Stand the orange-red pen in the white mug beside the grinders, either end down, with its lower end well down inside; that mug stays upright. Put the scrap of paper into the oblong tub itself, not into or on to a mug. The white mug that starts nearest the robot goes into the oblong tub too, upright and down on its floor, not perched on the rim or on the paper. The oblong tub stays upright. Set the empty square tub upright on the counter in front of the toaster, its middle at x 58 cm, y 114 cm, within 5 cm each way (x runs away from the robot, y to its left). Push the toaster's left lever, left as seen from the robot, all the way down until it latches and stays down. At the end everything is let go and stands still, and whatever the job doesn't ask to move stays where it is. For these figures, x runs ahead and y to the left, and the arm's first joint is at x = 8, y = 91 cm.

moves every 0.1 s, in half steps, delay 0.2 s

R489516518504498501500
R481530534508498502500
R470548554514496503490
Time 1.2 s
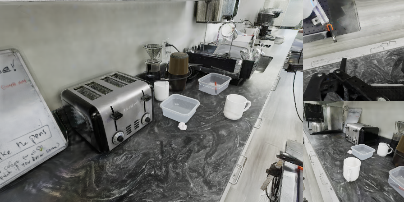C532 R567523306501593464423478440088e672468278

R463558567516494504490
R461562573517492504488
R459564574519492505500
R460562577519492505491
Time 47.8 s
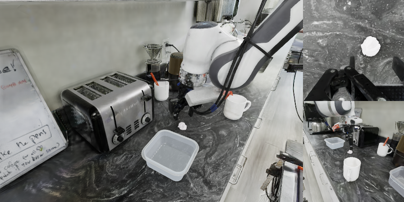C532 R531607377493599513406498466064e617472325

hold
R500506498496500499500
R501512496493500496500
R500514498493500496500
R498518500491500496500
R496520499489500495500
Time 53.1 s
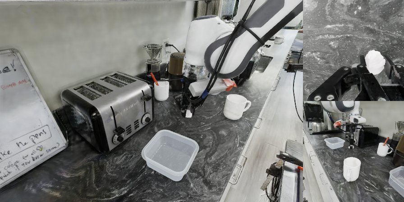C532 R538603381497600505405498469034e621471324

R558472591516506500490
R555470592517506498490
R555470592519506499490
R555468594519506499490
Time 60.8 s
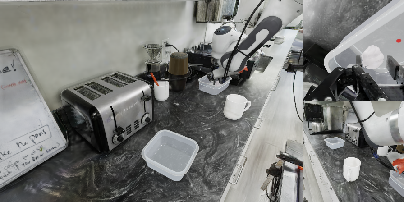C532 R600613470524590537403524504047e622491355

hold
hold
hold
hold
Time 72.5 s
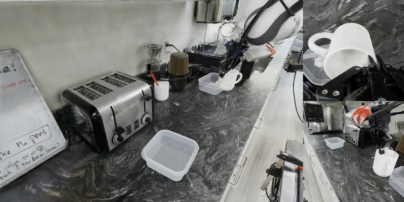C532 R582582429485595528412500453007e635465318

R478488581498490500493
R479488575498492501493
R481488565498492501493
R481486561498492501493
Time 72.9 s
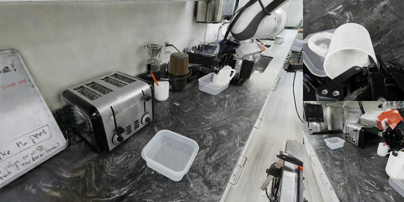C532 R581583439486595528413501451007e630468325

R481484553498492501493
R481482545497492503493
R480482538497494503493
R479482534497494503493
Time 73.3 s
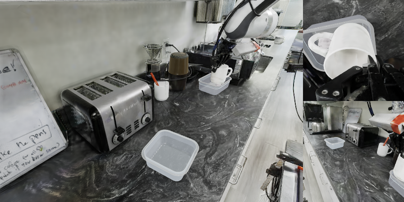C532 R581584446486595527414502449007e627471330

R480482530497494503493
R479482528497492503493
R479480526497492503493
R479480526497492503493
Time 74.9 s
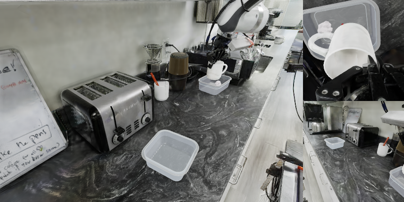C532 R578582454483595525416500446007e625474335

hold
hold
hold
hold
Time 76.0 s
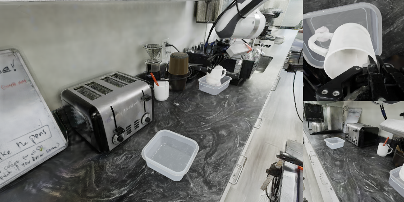C532 R578592454484596524415499447007e622477338

R504534507
R505526505
R505522505
R503520503
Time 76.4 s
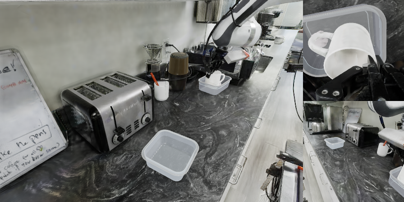C532 R578597454484596524415499447007e621479341

R503516503
R504518501
R506518500
R506516500
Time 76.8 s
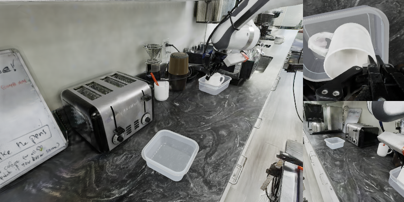C532 R578600454484596524415499447007e620480342

R506512500
R507510498
R507510498
R507510498
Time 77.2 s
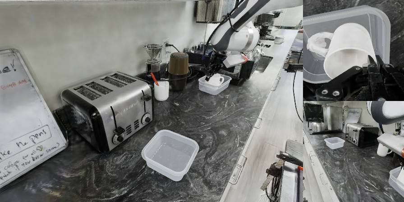C532 R578600455484596525415499447007e620480342

R507510498
R507510498
R507508496
R508508494
R508508494
R508510494
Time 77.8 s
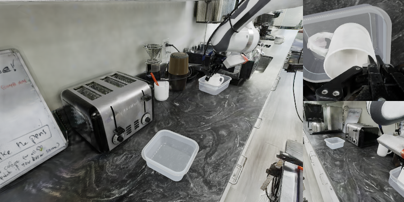C532 R578601455483595526415499447007e620480343

R508508494
R508508494
R508508494499500498524
R508508494499500498524
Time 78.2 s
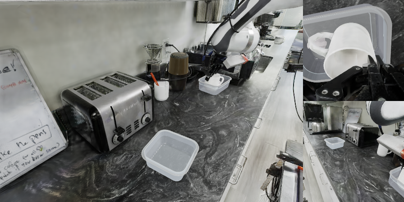C532 R578601455483595526415499447007e620480343

R508508494499500498523
R505504497500500500513
R502500500500500500505
hold
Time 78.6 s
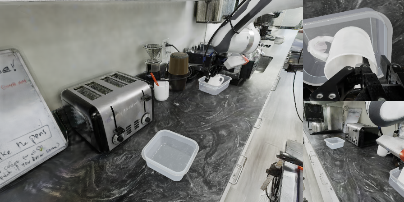C532 R579602454484595525415500447031e620480343

R498496501
R496496501
R496496501
R496496501
R498496501
R498496501
R500472498
R504448493
R516428477
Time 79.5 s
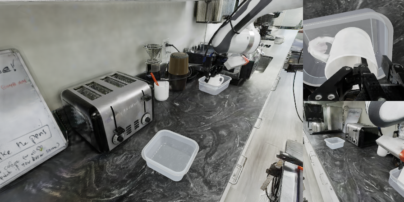C532 R579602454483595526415500447031e621480342

R529416460
R544420439
R557428421
R559444414495502497500
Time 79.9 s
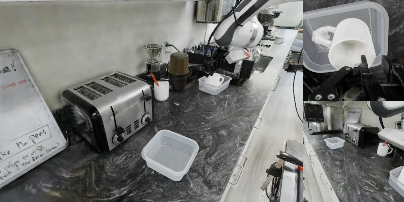C532 R580590453482594528416500446031e625475336

R554458415495502497500
R546470423495502497500
R537480435495502497500
R531486444495504497500
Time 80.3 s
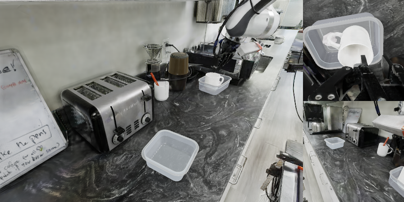C532 R587583446482594527416500445031e630470329

R527488451495504497500
R523490456497504497500
R522490460
R520492462
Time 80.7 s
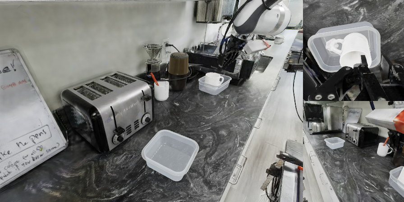C532 R589581441482595527416500446031e633467324

R519490464
R519490464
R518492469
R515496473
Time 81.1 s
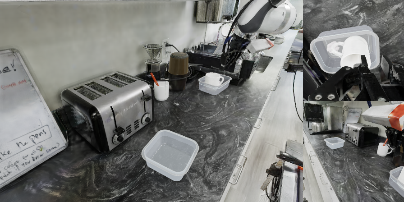C532 R591580439483595527416500446031e635466322

R512498476
R509500480
R509502482
R509502482
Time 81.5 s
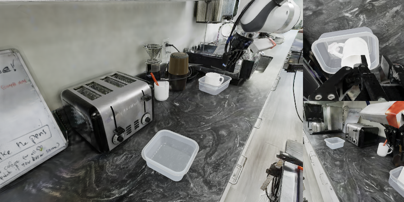C532 R592579438483595528416500446031e636466320

R506500483
R503498486
R502498492
hold
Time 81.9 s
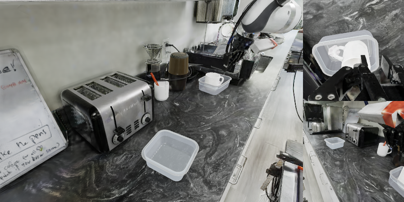C532 R592579436484595526415500447031e636465320

hold
hold
hold
hold
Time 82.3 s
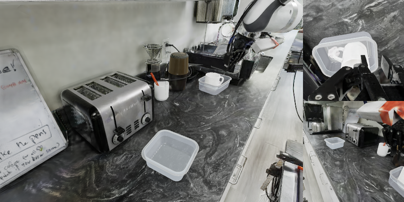C532 R593579436484595526415500447031e637465319

hold
hold
hold
hold
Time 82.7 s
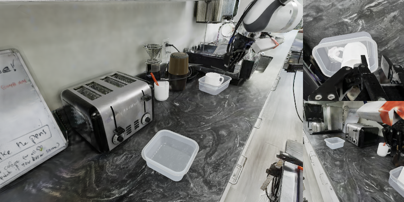C532 R593579436484595526415500447031e637465319

hold
hold
hold
hold
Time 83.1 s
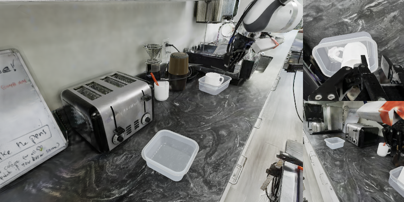C532 R593579436484595526415500447031e637465319

hold
hold
hold
hold
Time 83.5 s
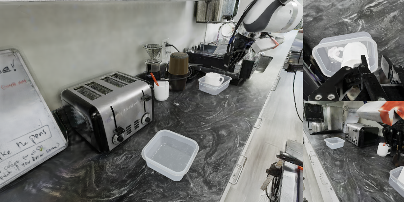C532 R593579436484595526415500447031e637465319

hold
hold
hold
R499500504
R499498504
R499498504
R499498504
done
